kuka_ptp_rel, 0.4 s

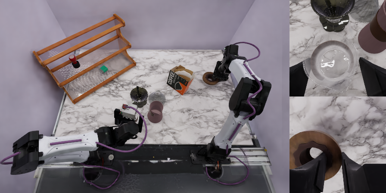R joints -13 115 93 -41 7 8, 446 -419 79, 40 -21 -89, -40 -92 3, 30. L joints -73 57 23 -6 -48 -32, 188 103 98, 87 -26 -42, -29 -96 0, 90. Camera -112 44 852, 49 -1 -87, -1 -100 0

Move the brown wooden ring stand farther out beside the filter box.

R: PTP_REL {A1 3.55, A2 6.22, A3 5.77, A4 1.09, A5 0.84, A6 1.39}
R: GRIP(0.0)
